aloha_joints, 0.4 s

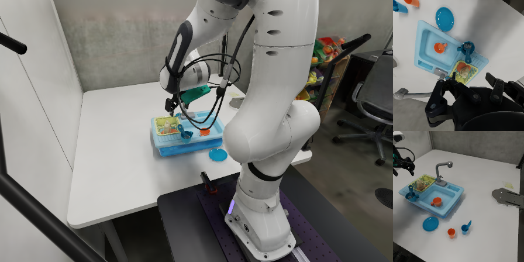R joints 8 8 0 -144 0 165 -12, 525 80 255, 23 4 -97, -38 92 -5, 88. Camera -328 317 796, 75 -29 -59, -36 -93 0
[0.138, 0.140, 0.005, -2.505, -0.008, 2.876, -0.218, 1.00]

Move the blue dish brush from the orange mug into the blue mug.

[0.133, 0.060, 0.008, -2.554, 0.010, 2.825, -0.235, 1.00]
